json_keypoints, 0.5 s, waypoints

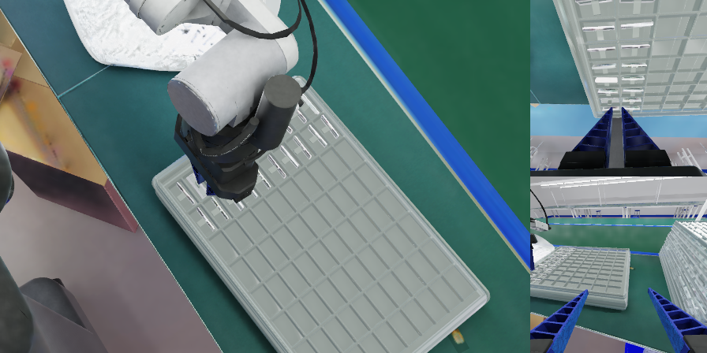R 234 -329 161, 93 23 -30, 23 -97 -2, 103. L 297 -9 110, -15 0 -99, 5 -100 -1, 17. Camera 191 -297 1105, 17 25 -96, 83 -56 0
{"right": {"points": [123.0, -356.6, 197.2, 219.6, -269.2, 161.9, 248.6, -389.1, 159.9]}, "left": {"points": [315.2, -9.0, 228.5, 297.8, -27.5, 109.8, 295.9, 9.7, 110.1]}}

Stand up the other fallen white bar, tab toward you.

{"left": {"points": [354.5, 5.1, 208.0, 296.7, -16.8, 103.4, 294.4, 20.5, 103.6]}}
